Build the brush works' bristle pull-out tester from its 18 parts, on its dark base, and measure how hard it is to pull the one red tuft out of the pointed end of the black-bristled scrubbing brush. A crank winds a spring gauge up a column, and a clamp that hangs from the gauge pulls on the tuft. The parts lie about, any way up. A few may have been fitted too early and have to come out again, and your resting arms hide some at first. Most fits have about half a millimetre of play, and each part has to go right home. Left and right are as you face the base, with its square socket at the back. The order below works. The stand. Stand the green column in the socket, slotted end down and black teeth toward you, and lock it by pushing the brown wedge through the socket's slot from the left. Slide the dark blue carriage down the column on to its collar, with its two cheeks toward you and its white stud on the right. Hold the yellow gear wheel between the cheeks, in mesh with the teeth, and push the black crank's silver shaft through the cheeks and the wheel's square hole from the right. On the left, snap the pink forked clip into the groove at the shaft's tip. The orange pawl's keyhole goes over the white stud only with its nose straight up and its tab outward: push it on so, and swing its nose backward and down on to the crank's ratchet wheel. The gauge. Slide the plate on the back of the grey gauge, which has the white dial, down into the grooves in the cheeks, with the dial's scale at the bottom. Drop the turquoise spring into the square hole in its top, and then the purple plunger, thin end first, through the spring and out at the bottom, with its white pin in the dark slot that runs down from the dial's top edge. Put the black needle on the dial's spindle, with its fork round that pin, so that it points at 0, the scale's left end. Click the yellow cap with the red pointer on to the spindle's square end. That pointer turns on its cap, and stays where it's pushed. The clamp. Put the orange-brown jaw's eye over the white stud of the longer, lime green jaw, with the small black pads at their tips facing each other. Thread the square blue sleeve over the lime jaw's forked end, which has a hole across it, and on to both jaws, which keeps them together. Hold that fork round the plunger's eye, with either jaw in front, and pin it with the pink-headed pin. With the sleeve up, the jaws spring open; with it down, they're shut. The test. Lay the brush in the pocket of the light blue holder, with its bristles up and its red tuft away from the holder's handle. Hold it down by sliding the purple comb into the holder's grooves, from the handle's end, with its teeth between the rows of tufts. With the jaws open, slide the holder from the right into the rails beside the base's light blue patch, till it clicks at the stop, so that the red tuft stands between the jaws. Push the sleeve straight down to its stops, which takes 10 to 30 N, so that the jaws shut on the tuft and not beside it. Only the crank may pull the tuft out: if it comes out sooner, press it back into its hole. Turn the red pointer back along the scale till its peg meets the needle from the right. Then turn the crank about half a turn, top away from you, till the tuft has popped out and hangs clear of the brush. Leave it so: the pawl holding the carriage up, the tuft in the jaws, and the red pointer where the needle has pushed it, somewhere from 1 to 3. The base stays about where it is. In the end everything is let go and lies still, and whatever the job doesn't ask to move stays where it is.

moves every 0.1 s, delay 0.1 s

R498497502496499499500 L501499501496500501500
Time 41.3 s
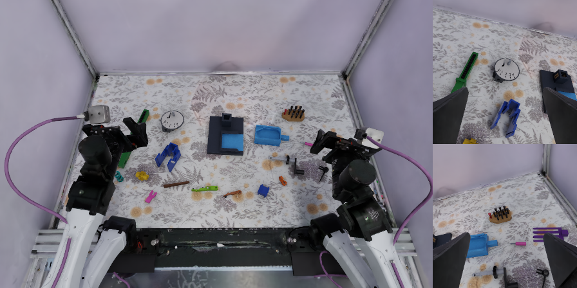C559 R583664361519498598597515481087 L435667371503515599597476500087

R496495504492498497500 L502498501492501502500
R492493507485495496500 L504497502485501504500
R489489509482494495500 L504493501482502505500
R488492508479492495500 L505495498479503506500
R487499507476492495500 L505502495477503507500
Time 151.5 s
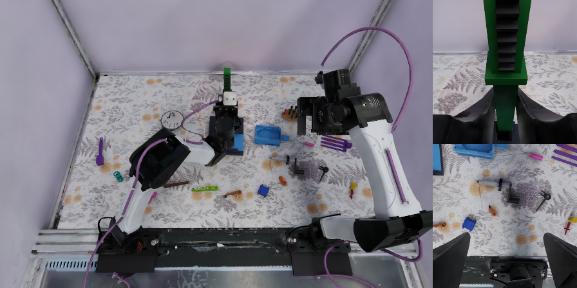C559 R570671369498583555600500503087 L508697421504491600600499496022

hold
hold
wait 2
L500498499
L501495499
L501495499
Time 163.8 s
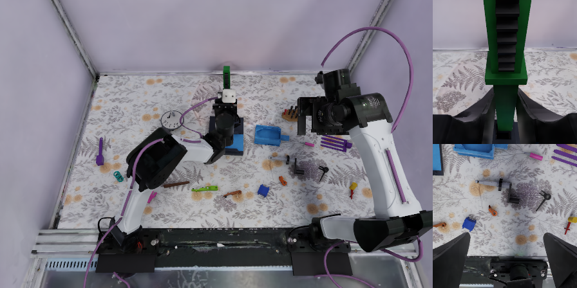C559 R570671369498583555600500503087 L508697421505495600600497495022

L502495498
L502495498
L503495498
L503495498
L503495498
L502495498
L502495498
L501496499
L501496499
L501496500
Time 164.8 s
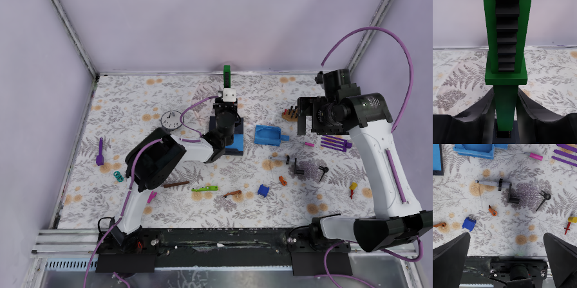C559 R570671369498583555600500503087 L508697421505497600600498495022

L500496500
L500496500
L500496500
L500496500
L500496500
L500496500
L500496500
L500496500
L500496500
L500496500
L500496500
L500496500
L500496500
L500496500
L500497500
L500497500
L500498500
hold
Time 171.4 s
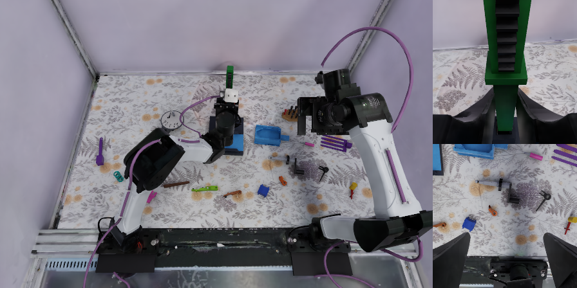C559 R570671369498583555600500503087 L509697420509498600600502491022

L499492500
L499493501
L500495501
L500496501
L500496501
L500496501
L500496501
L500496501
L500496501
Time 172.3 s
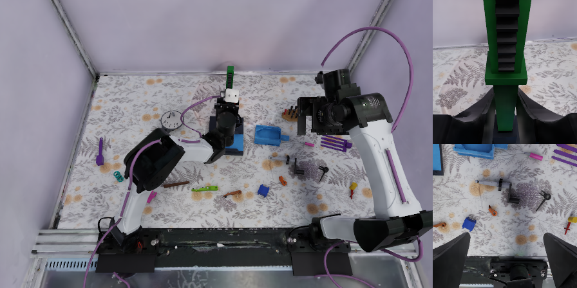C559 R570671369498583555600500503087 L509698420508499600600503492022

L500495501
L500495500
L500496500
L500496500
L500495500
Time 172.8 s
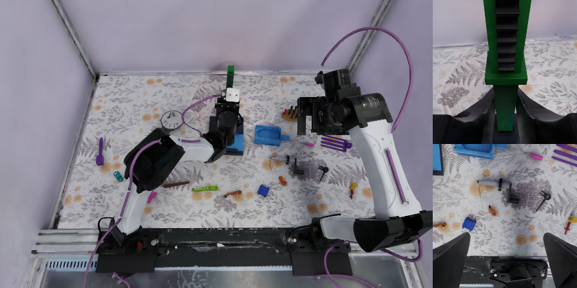C559 R570671369498583555600500503087 L509698420506500600600504494022

L500496500
L500496500
L500496500
L500496500
L500496500
L500496500
L500496500
L500496500
L500497500
L500497500
L500497500
L500497500
L500497500
L500497500
L500497500
L500497500
L500497500
L500497500
L500497500
L501500500
L501504500
L502507501
L502510501
L501514501
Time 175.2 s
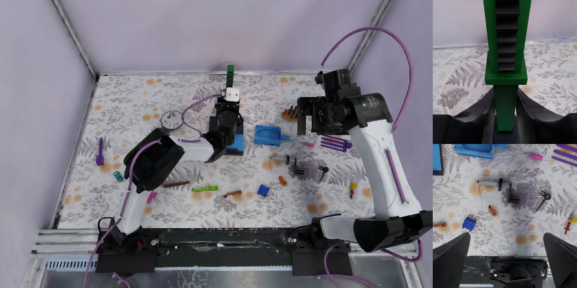C559 R570671369498583555600500503087 L509697420506500600600503494022

L501517500
L501521500
L501526500
L501529500497500503490
L500534500497500504490
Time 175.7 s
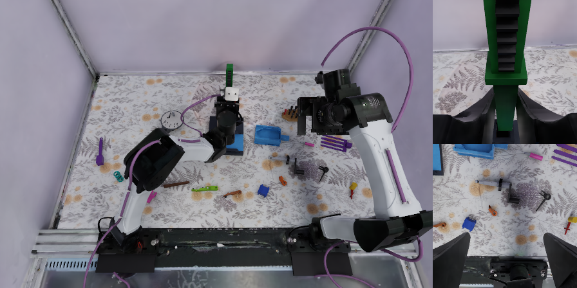C559 R570671369498583555600500503087 L509695420506496600600500494022

L500538500496500504490
L500540500496500505490
L500543500495500505490
L499544499495500505490
L499544499495500505490
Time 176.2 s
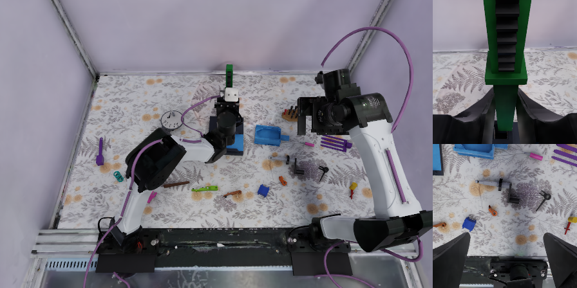C559 R570671369498583555600500503087 L510696421506495600600499494022

L499544499495500506490
L498546499495500506490
L498545498495500506490
L498544498495500506490
L497544498494500507490
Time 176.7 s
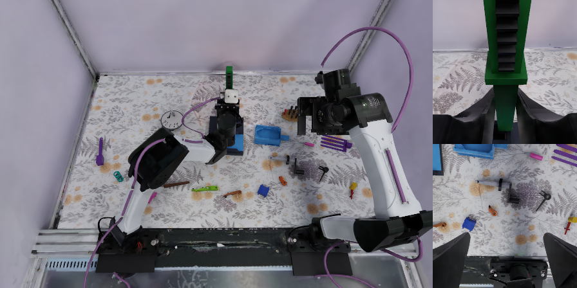C559 R570671369498583555600500503087 L510697421506494600600498493022

L497544497494500507490
L497544497493500508490
L497544497493500508490
L497544497493500508490
L497543497492500509490
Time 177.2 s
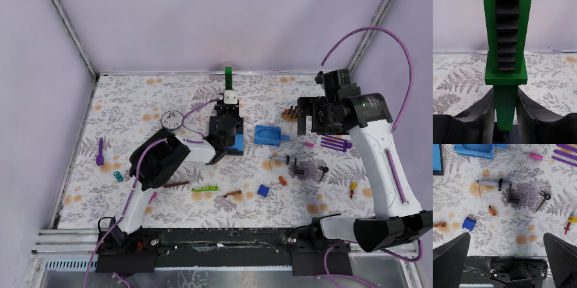C559 R570671369498583555600500503087 L510697421506491599600495494022

L500500500500500500490
L500500500500500500490
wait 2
L501498501502500498490
L502494501505500495490
L501492501503500497490
L501490500500500500490
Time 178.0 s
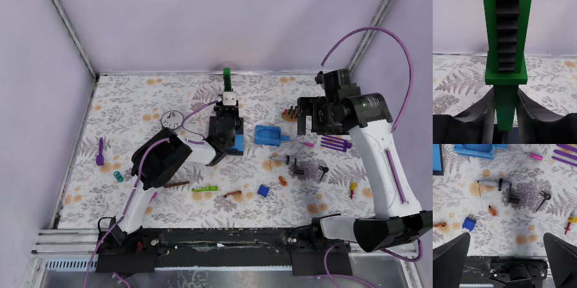C559 R570671369498583555600500503087 L510697421505489599600493494022

L500488499497500503490
L499486498496500505490
L499484497494501506490
L498482497493501507490
L499482497495501505490
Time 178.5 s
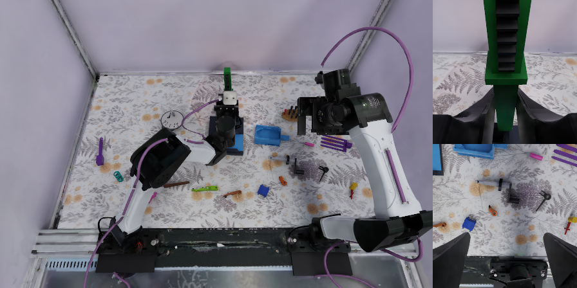C559 R570671369498583555600500503087 L510697421505492600600495494022

L500482498497501503490
L501485499
L501488500
L501487500
L502490500
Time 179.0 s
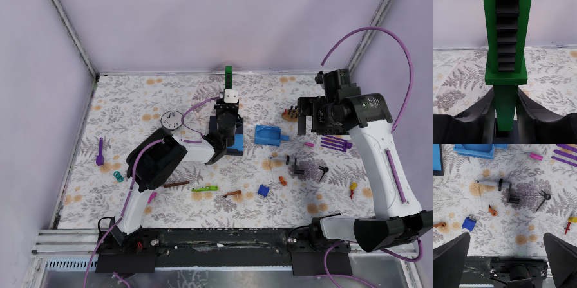C559 R570671369498583555600500503087 L509697421506496600600499494022

L502492500
L502494500
L502495500
L502496500
L502497500
L502497500
L502497500
L502497500
L502497500
L502497500
L502497500
L502497500
L502497500
L502497500
L502497500
L501497500
L501497500
L501497500
L501497500
L500497500
L500497500
L499497500
L499497500
L499498500
L499498500
L499498500
L499498500
L500498500
L499498500
L499498500
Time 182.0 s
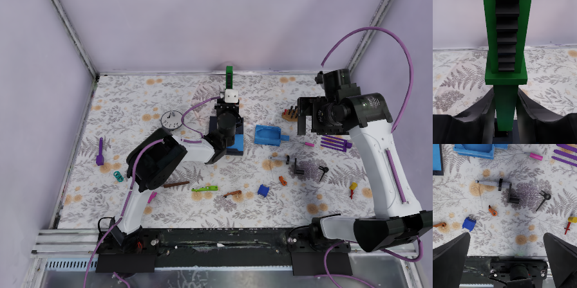C559 R570671369498583555600500503087 L510697421507496600600499493022

L499494500
L499490500
L498485499499500501490
L496481498497500503490
L497481498
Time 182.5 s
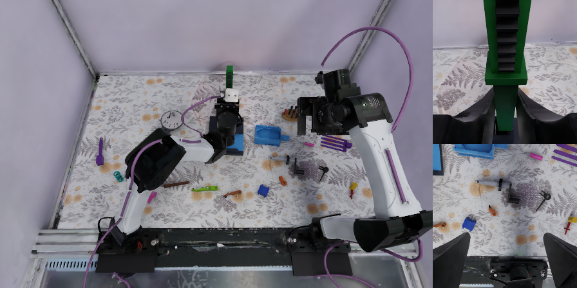C559 R570671369498583555600500503087 L509697420507499600600501493022

L498481500
L499486502502499498490
L500493502503499498490
L500495502503499497490
L500496502504499497490
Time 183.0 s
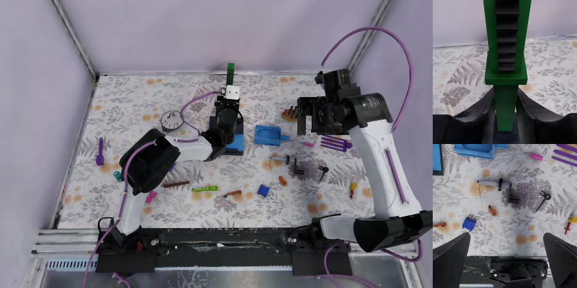C559 R570671369498583555600500503087 L509695419507503600600504493022

L500497502504499497490
L500498502504499497490
L500498502504499497490
L500498502504500497490
L501498502503500497490
L501498502503500497490
L500499502503499497490
L500500502502499498490
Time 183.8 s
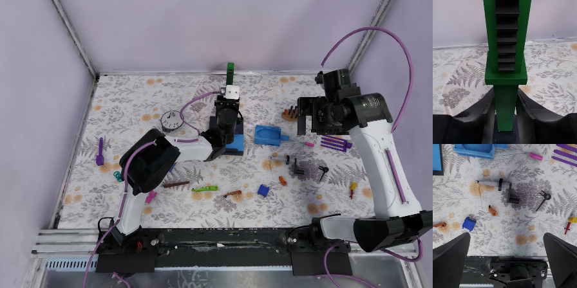C559 R570671369498583555600500503087 L509694419507501600600503493022

L500503502
L499506501
L499507501
L499505500
L499503500
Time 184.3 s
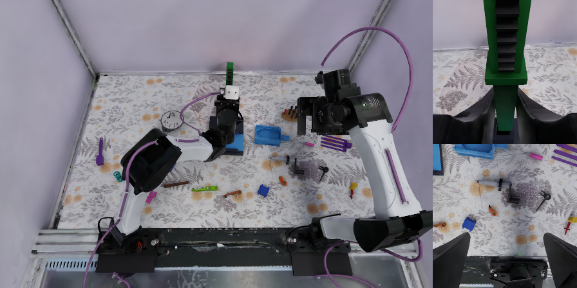C559 R570671369498583555600500503087 L509694420507499600600501493022

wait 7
L497503499
L496505499
L496506499
L497505499
L499503499
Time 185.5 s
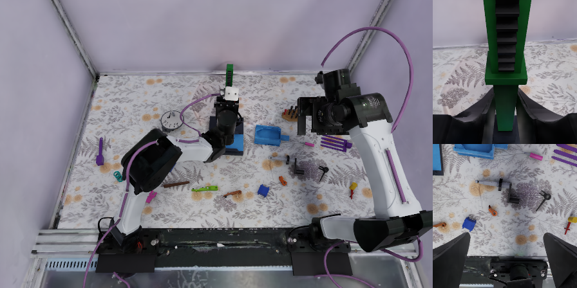C559 R570671369498583555600500503087 L509696419507500600600502493022

L500503500
L500502500
hold
hold
hold
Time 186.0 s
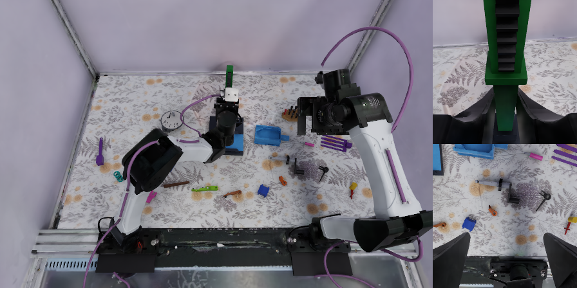C559 R570671369498583555600500503087 L509697419507500600600502493022

hold
hold
hold
hold
hold
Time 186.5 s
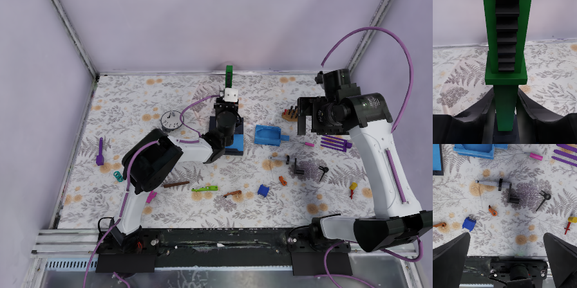C559 R570671369498583555600500503087 L509696419507500600600502493022

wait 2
L500502501
L499502501
L499503501
L499503501
L499504501
L500503502
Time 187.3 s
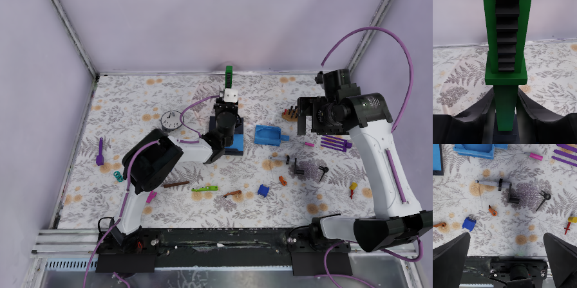C559 R570671369498583555600500503087 L509697419507500600600502493022

L500503502
L500504502
L499504501
L499504501
L499505502
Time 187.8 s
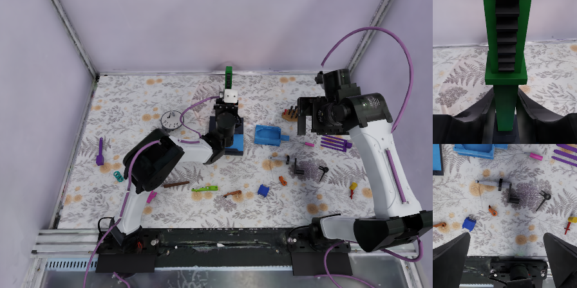C559 R570671369498583555600500503087 L509697419507499600600501493022

L500506502
L499507502
L499508502
L499510502
L499512502
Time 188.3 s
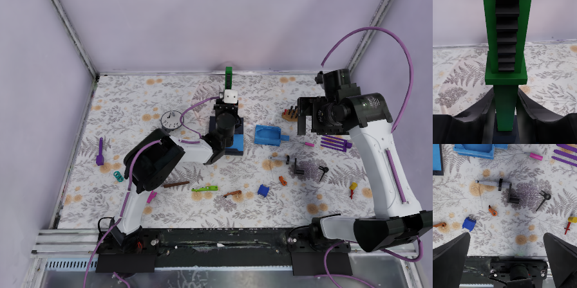C559 R570671369498583555600500503087 L509698419507498600600501493022

L499514501
L499514501
L499511501
L499510501
L499509501
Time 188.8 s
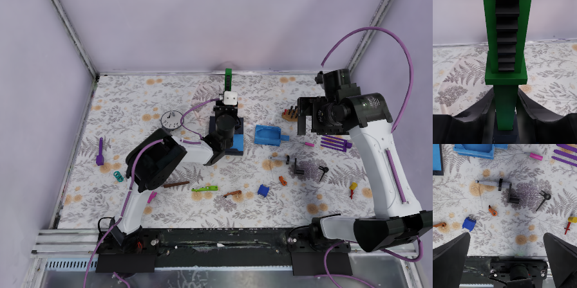C559 R570671369498583555600500503087 L508699420506498600600501494022

L500500500500500500490
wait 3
L501504500
L501506500
L501507500
L501510501499500501490
L501513501498500502490
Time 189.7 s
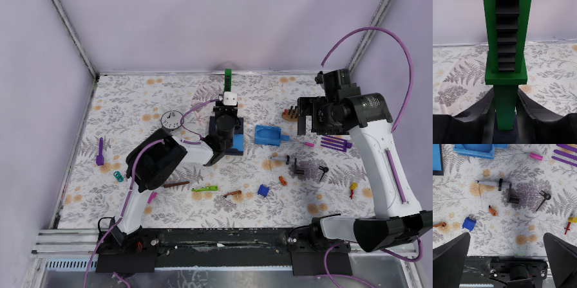C559 R570671369498583555600500503087 L508700419506497600600501494022

L501513501497500502490
L501515501496500502490
L502517502496500502490
L502518502496500502490
L502521502496500502490
L502523502495500502490
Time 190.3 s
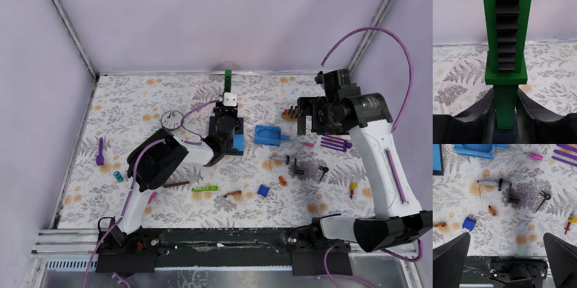C559 R570671369498583555600500503087 L508700419506497600600500494022

L502522502494500503490
L502523501493500503490
L502525501493500503490
L502524502495500503490
L502522502495500503490
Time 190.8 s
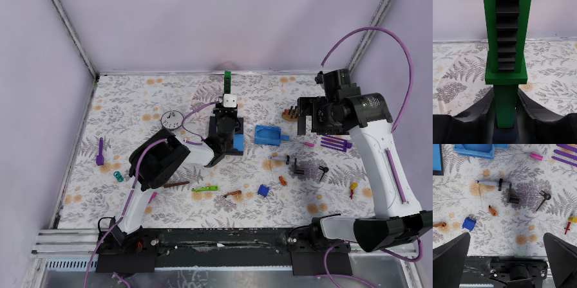C559 R570671369498583555600500503087 L508703420505498600600500495022

L502521502495500503490
L502520502495500503490
L502519501495500503490
L502518501495500503490
L502517501495500503490
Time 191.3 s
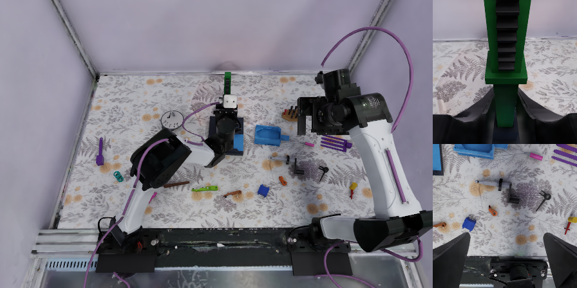C559 R570671369498583555600500503087 L508704420505498600600500495022

L502512500496500503490
L501502499
hold
hold
hold
L500501499498500501524
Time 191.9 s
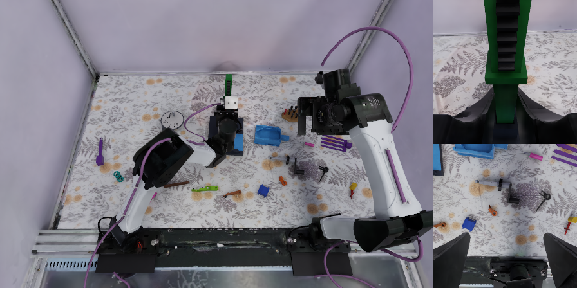C559 R570671369498583555600500503087 L509708420504501600600501496022

L500500499498500501524
L501499499499500501521
L501494500
L501491496
L501490492
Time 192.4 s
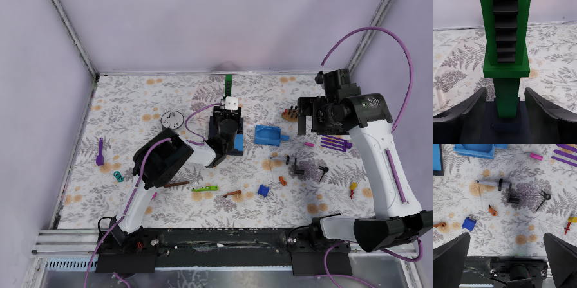C559 R570671369498583555600500503087 L508710420504504600600504496045

L500490482
L498490472
L490477466501500500500
L482455466501500501500
L466431481500499503500
L454424491498499507500
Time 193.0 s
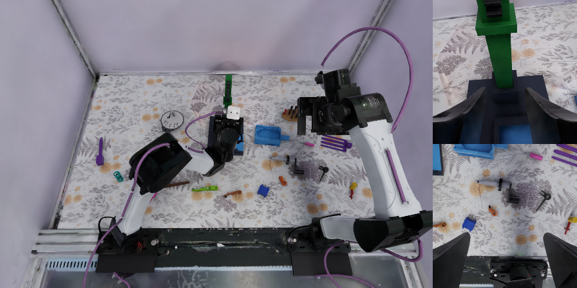C559 R570671369498583555600500503087 L508710410508509599599509491045

L441437499494500512483
L430459502489501518483
L434483498485502520488
L442495492484504519500
L451499488484505517500
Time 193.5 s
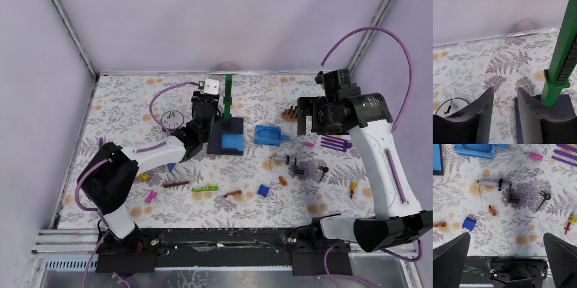C559 R570671369498583555600500503087 L488684411505514599599515493028

L466502489488505513500
L465499487489504511500
L463494486490504509500
L455489484490504509500
L463485488494502506500
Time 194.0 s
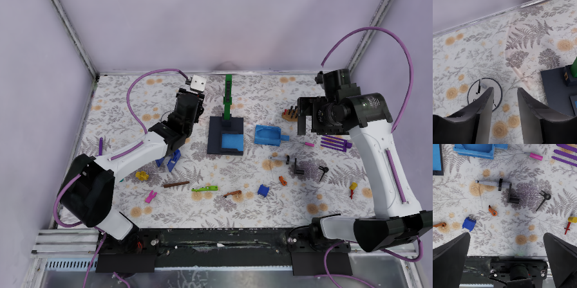C559 R570671369498583555600500503087 L474685407507532595595526485028

L465485484494503505500
L467489481492504505500
L460489479490504505500
L467486484494503504500
L470486481493503503500
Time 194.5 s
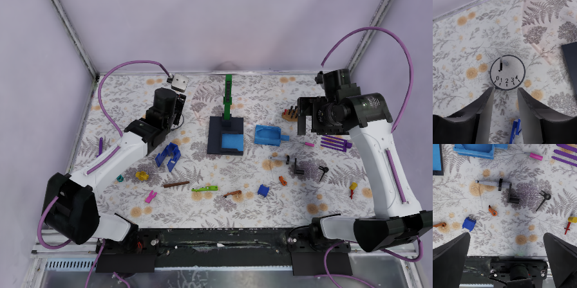C559 R570671369498583555600500503087 L460683401506544590594528480028

L471491477492504502500
L464493472489504502500
L471491478493503502500
L475490474493504501500
L477494471491505500500
